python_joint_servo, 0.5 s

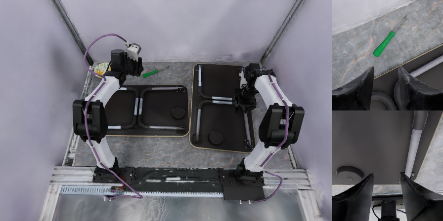R joints -5 104 84 -67 0 1, 317 -328 114, 7 0 -100, -7 -100 -1, 40. L joints -6 108 84 -4 16 11, 540 207 191, 81 -37 -45, -43 -90 -3, 36. Camera -134 17 944, 47 4 -88, 2 -100 -3
right.servo_j([-0.079, 1.813, 1.472, -1.168, 0.002, 0.009])
right.gripper.move(0.040)
left.servo_j([-0.107, 1.885, 1.469, -0.069, 0.281, 0.189])
left.gripper.move(0.036)

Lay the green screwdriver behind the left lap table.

left.servo_j([-0.108, 1.914, 1.430, -0.083, 0.262, 0.179])
